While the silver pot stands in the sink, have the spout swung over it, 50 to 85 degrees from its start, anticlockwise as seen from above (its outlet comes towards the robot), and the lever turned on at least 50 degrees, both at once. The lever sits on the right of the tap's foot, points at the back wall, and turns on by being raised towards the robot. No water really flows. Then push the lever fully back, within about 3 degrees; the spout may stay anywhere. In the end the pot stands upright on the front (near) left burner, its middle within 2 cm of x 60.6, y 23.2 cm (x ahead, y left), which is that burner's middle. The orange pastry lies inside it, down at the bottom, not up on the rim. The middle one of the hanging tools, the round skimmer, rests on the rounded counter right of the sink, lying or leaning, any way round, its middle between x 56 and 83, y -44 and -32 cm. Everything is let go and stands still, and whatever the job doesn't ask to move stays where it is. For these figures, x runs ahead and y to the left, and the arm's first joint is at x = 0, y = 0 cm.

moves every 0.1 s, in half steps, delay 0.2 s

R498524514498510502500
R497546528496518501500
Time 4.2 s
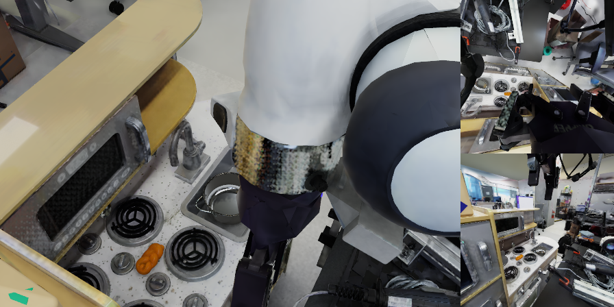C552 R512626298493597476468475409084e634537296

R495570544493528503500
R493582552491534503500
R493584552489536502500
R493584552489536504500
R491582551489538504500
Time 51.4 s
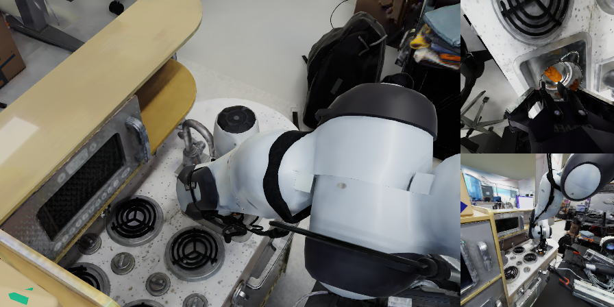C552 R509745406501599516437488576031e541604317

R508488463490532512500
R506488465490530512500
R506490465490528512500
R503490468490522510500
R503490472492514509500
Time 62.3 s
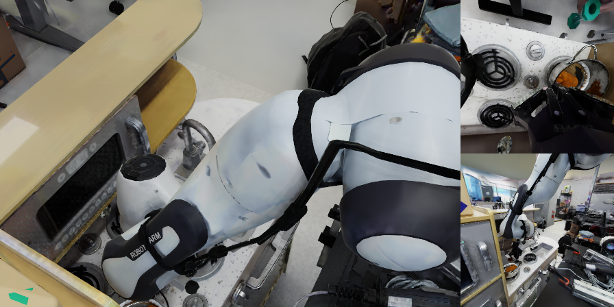C552 R465733345493599485465484408006e545588316

R507520515505500495495
R508518514505500495495
R506514513
R503506509
R503504507
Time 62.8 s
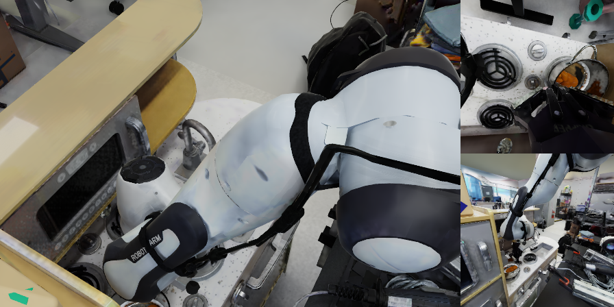C552 R466735346494599486466485407006e545589317

R506504503
R506504501
R506504499
R506504499
R507502497500500498525
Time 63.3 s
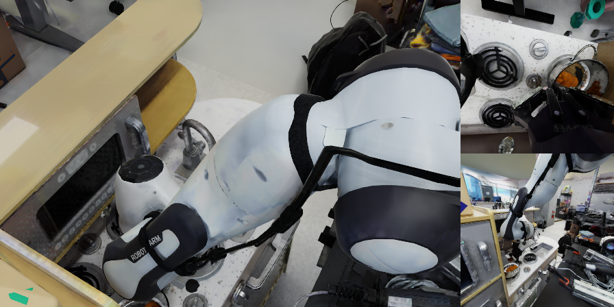C552 R465735347494599487465486407006e544590317

R507500497500500498525
R508474501500500498524
R505442505500500500520
R511406518499504506513
R518380527498508510505
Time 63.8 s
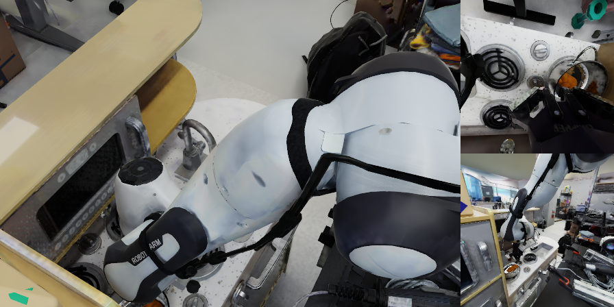C552 R466736347495599488465487407023e544589316

R537394545499516518508
R553420558500522526506
R554450550500522526500
R560468553499522530505
R556474554501522533505
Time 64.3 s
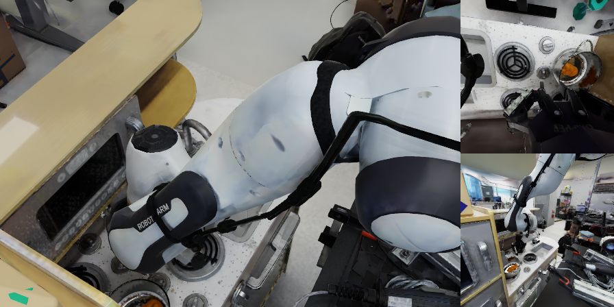C552 R468724358487599492458487410038e549581319

R543472544501518531500
R534468550502522533504
R523464557504526537505
R500466559507528542508
R485472564507530542500
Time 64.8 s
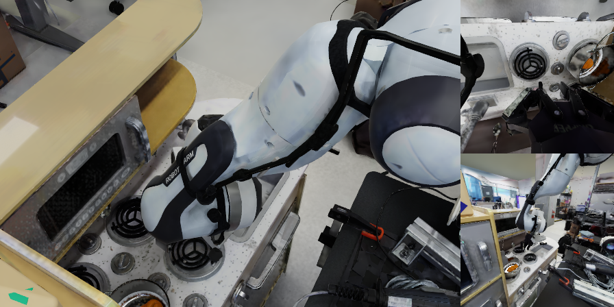C552 R475724370469595497448480417046e555579333

R457482564509532540506
R430492563509534540500e592658676
R432496553507530532500
R419502545507530532500
R413502536507530530500
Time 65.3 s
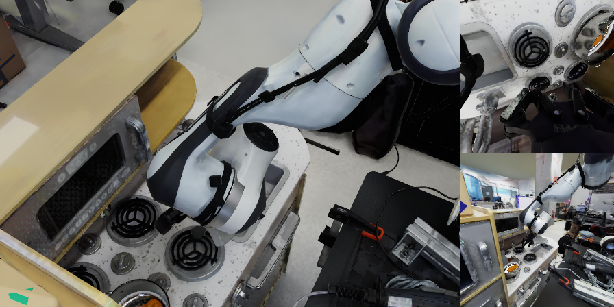C552 R471722379448585507440470426055e569590360

R410492527507526528500e486598510
R412488528507526528506e471576491
R422484531508524524506
R429480533508522522500
R438478530509520518500
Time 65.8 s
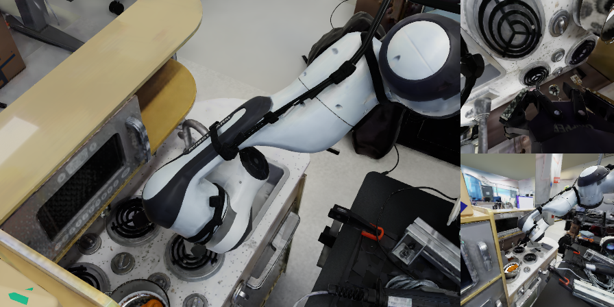C552 R458725383436575516436460435059e571610368

R449474528510516514500
R455470525510512512500
R461464524510510512500
R465462525508510512500e462480459
R471462526509510510500
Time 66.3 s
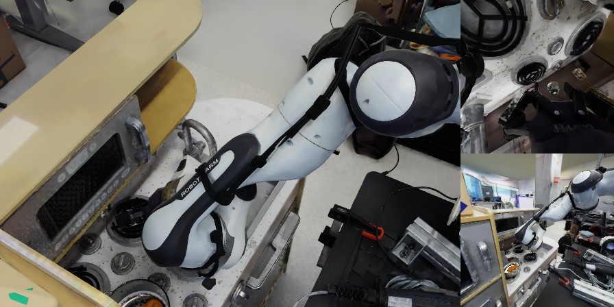C552 R449728386432570523433455440061e563615362

R472460522509508510500
R468456519509508510500
R473456518509506510500
R479456517507504507500
R485456514507504507500
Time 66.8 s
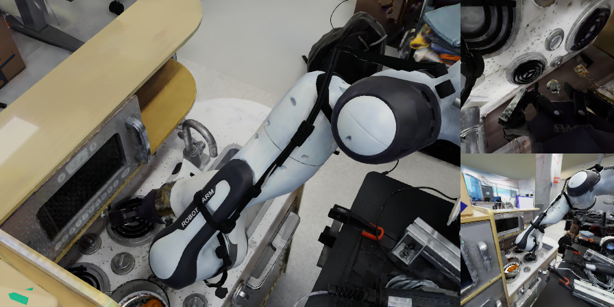C552 R445729388431567527433453443061e558616356

R490456512505502505500
R492456513505502505500
R492458511505502505500
R495464507
R500476502e503484505
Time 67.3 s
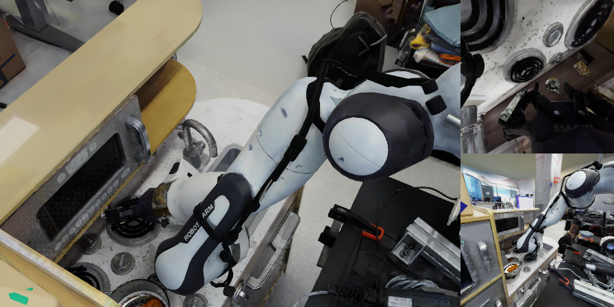C552 R443727389430565530433453443061e555615352

R505490497e505490507
R509502493
R509506495
R506506499
R504502501e507504509
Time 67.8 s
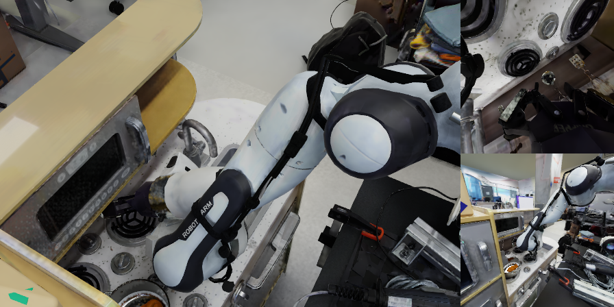C552 R442723389429563531433453442061e554612351

Re507504509
hold
hold
Re505504507
Re505504507
Re505504507
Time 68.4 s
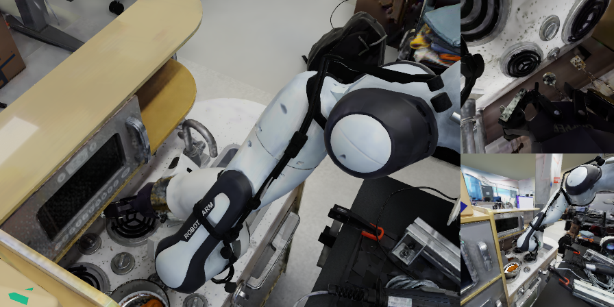C552 R443723389429563531433453442061e554612351

Re505506509
R483516507503500507500
R463528514504500511500
R446540521506500513500
R433554525508500514500
R431558525506500511500
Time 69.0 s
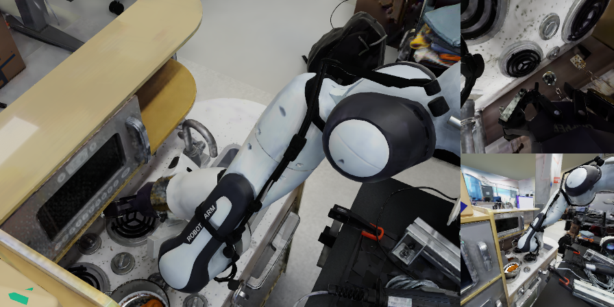C552 R442724390428562531434452443061e554614350

R435556525505500509500
R449542524505500507500
R464528520505500507500
R477518516503500505460
R484514511504500503460
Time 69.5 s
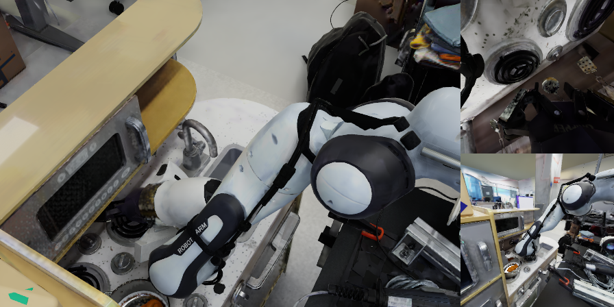C552 R434730392426559531436450442061e552627347

R486514508502500502460
R489514506502500502460
R491510507502500502460
R493510505502500500460
R498510502500500500460
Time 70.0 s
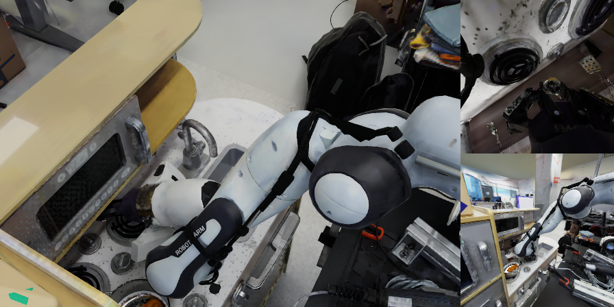C552 R432731394425557532437450441040e552631346

R500510500
R504512499
R505512497
R505512497
R506496491
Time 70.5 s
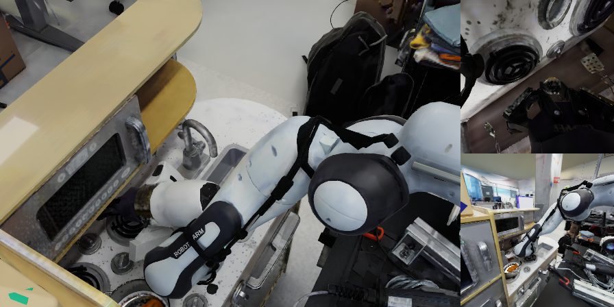C552 R431731395424556533437450441040e552633345

R506480487
R507468483
R508454479
R507454481
R509460485
R523466484
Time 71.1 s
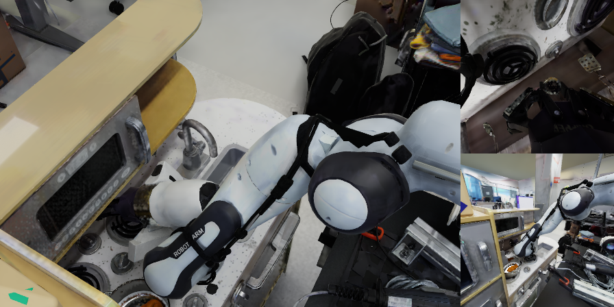C552 R430730394424556532438449441040e552632346

R536472480
R546474479499500494490
R554476481497500491490
R558474483497498491490
R557472487497498491490
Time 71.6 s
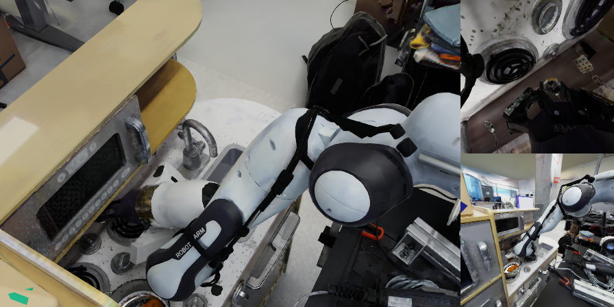C552 R432729391424557532437450441040e551627346

R554470491497498491490
R550472490497498491490
R546472490497498491490
R546474492497498491490
R546476492495498491490
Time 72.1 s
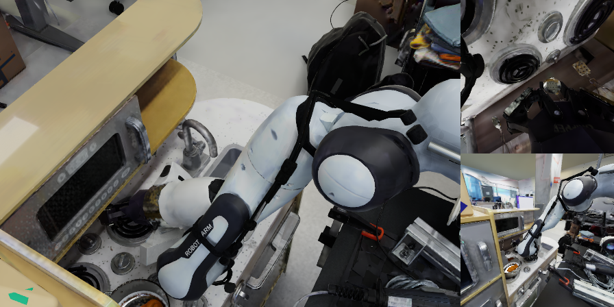C552 R438729389427561530436452440040e552621348

R546478492495498491490
R539480495495498491490
R535482496497500493490
R531482497497500493490
R529484499
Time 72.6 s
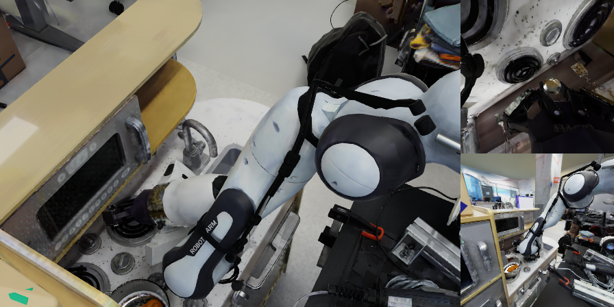C552 R440728388428563528435453440040e552617348

R529484499
R527484498
R524484500
R521488497
R515496493
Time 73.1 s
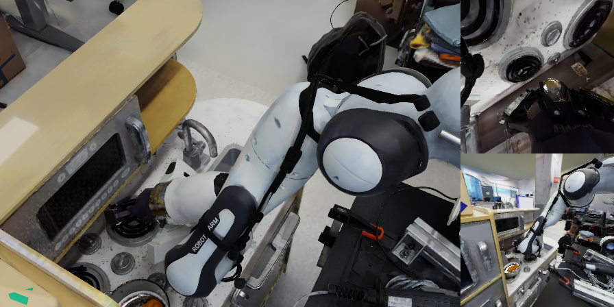C552 R442727388429564528435454440040e552615349

R508504487
R502508486
R497508491
R494504497
R492502499
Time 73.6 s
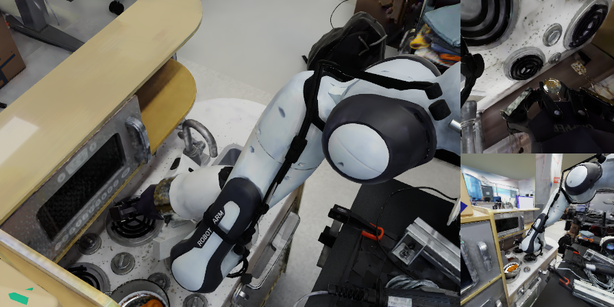C552 R445726388430566527434454441040e553610350

R492500501
R492500501
R491500503
R493500503
R493500505
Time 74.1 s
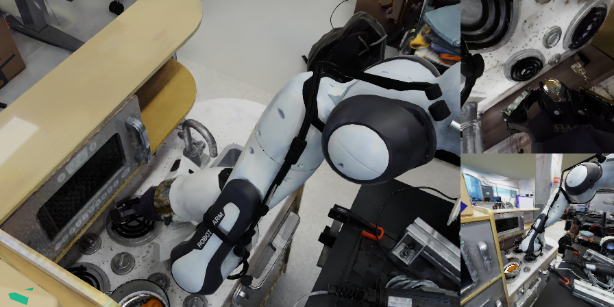C552 R445726387430566527434454441040e553610350

R495502503
R498504502
R498506500
R500506500
R500506500
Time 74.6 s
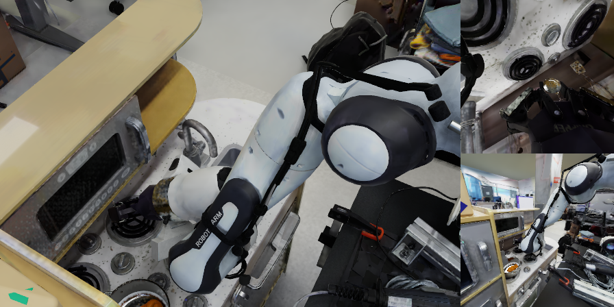C552 R444725388430566527434454441040e553611349

hold
hold
hold
hold
hold
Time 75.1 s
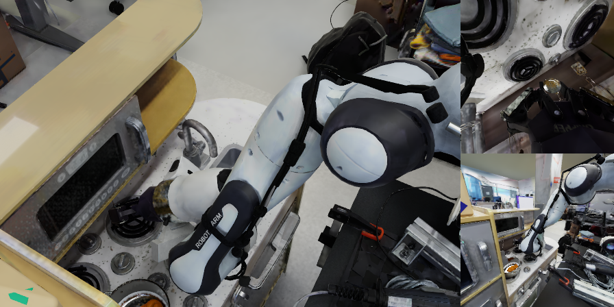C552 R444727388430566527434454441040e553611349

R509498495
R515496493499500496490
R520496491
R522496490
R527494486497498493490
R529490487497498493490
R533488485497500491490
R532486489497500491490
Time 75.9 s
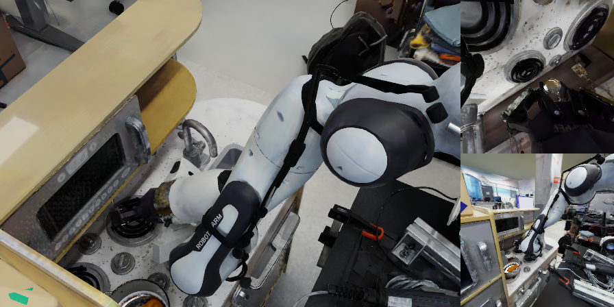C552 R445727387430567527433454441040e553611349

R528486491497500493490
R524486492
R521488494
R519488495
R519490497
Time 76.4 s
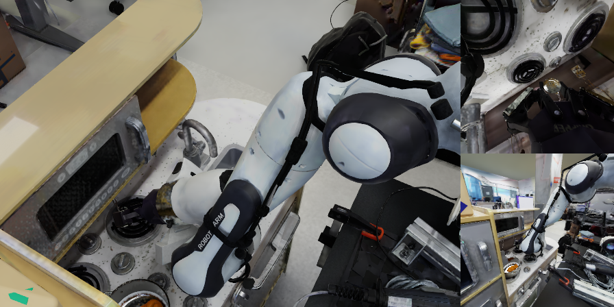C552 R447727386431568527433455441040e553609349

R516490499
R514494498
R510498500
R506502501
hold
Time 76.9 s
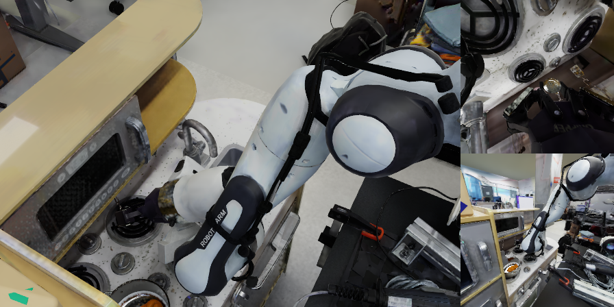C552 R449725385432569526432456442040e554606349

hold
R498502502
R496502501
R496502501
R496502499
R496502499
R496502501
R496502501
R496502501
R496502499
R496502499
R496502499
R496502501
R496502501
hold
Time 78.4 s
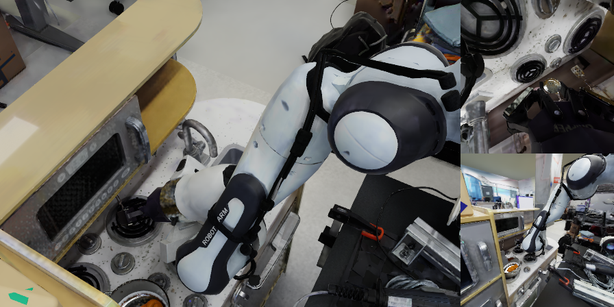C552 R450726385433570526432456442040e554605350

hold
hold
hold
hold
hold
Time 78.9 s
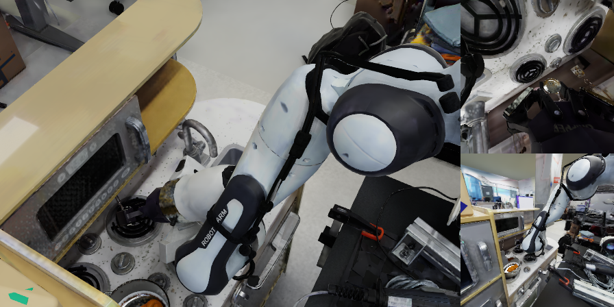C552 R449726385433569526432456442040e554606349

hold
R508500499503492492490
R514500500507484485490
R524502502510474475490
R532496505514468468490
R545490508515464462490
R559488508515462460490
R584488508513462458490
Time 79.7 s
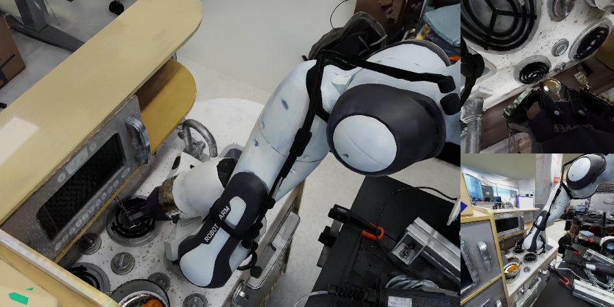C552 R451728387438575523434465433040e554604349

R604488512513460458490
R617490514513462460490
R624488513510466463490
R614488509507470469490
R614488507507470471490
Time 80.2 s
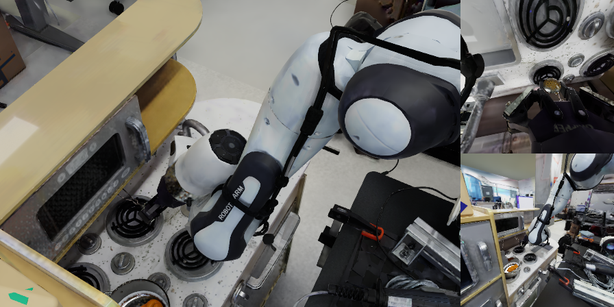C552 R462729391452586519445487418040e556595349

R614488507507470469490
R610488507507472471490
R612486511507472471490
R611486513507470471490
R605486512505472472490
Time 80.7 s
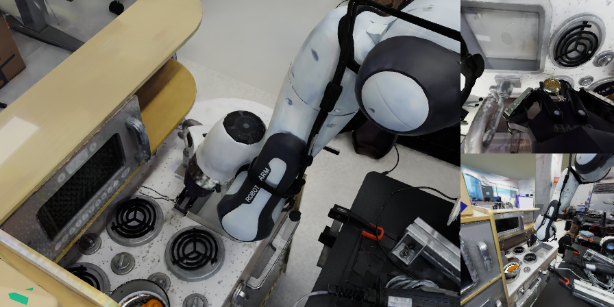C552 R479730397465592518457501410040e561587350

R604486520505472470490
R603486526505470470490
R595486524507472473490
R592488532507472473490
R591492536505470472490
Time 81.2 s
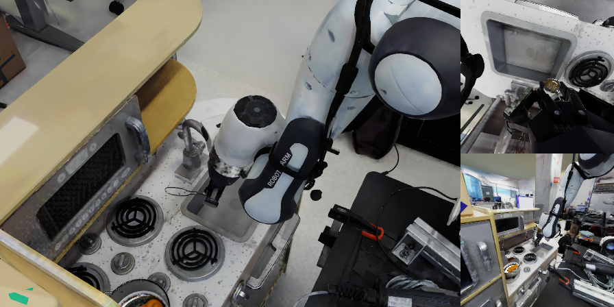C552 R495730404478596519472512405040e564582351

R583492535505472472490
R577494546505472472490
R572494555507472473490
R563496559506472475490
R555498568504472474490
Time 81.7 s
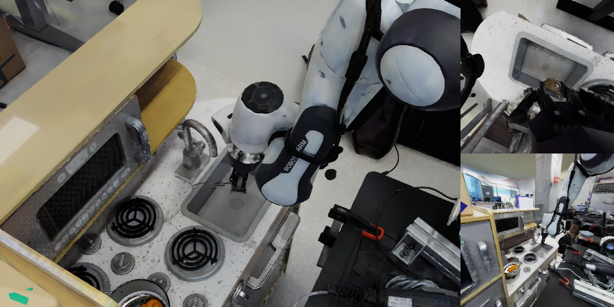C552 R510730413491597522489521403040e567580353

R550504574504472474490
R547508581504472474490
R542516588506472477490
R537520590504472476490
R533524591504472476490
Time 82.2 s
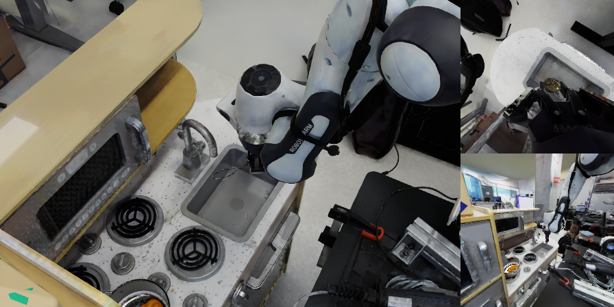C552 R519729427503596527507526404040e568581355

R523522567503480482490
R521520568503480482490
R524520573503478480490
R528520584504476476490
R523518567503480482490
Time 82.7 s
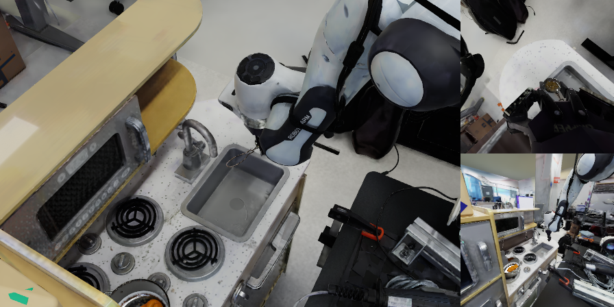C552 R525730442511594532522529407040e568588359

R524520571503480482490
R526522575503480482490
R530522588504478478490
R525520569501482484490
R524530573501482484490
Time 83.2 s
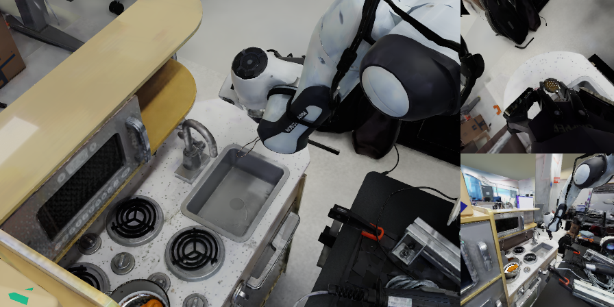C552 R529731456518591537536529411040e568595362

R522538571500484486490
R522542571500484486490
R518550562500488490490
R516552551499490492490
R511550540499494496490
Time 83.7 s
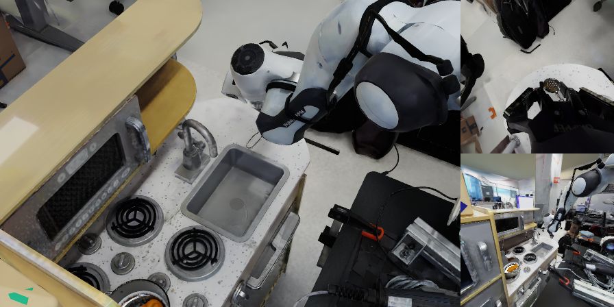C552 R533734468523588541546528416040e570604366

R509544532498494498490
R508538526
R508534522
R509530518
R509530516
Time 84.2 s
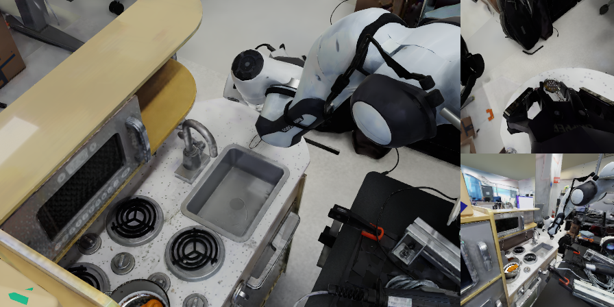C552 R534741474524587544549528417040e571614368

R510530514
R510528512
R509524508
R510520504494500501490
R508516501494500501517
